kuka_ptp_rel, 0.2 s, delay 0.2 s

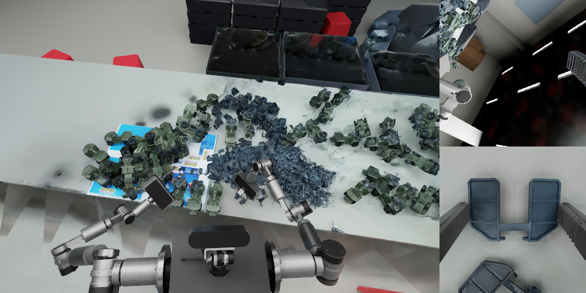R joints 149 -89 -123 -42 43 100 -105, 429 -154 14, -16 20 -97, 79 61 0, 63. L joints -97 -38 145 -111 127 22 65, 461 183 274, 69 -72 3, 46 48 75, 88. Camera -105 9 1384, 55 -3 -83, -4 -100 1

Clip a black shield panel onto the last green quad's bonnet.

R: PTP_REL {A1 0.19, A2 0.14, A3 1.69, A4 -3.73, A5 -0.03, A6 2.59, A7 7.20}
R: GRIP(22.9)
L: GRIP(88.0)
